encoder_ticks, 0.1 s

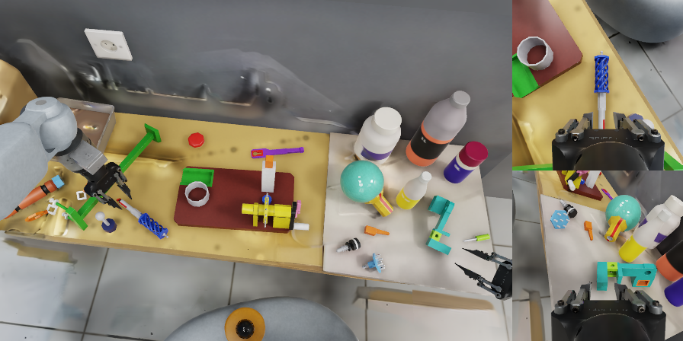R joints 22 -27 -111 86 21 46 -13, 220 -532 61, 72 38 -58, 68 -57 46, 37. L joints -25 -56 89 -60 -19 -31 68, 540 227 68, -18 -18 -97, -65 76 -2, 33. Camera 84 -4 991, 45 -10 -89, -23 -97 0
2296,1740,790,3022,2289,2574,1897,37,1759,1413,3063,1364,1831,1700,2826,33

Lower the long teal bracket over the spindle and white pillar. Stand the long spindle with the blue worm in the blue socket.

2346,1733,765,3003,2315,2573,1848,37,1759,1413,3063,1364,1831,1700,2826,33
